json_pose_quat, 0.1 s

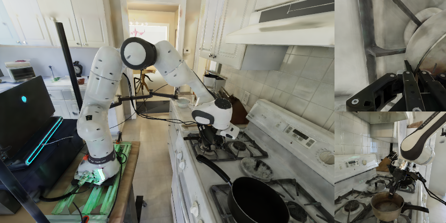R 628 98 58, 21 26 -94, -13 96 24, 5. Camera 306 -519 614, 2 88 -47, 100 -1 3
{"arm": {"position": [0.628, 0.098, 0.058], "rotation": [0.115, -0.050, 0.984, 0.127], "gripper": 0.005}}

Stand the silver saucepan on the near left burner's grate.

{"arm": {"position": [0.628, 0.098, 0.057], "rotation": [0.111, -0.050, 0.984, 0.127], "gripper": 0.039}}
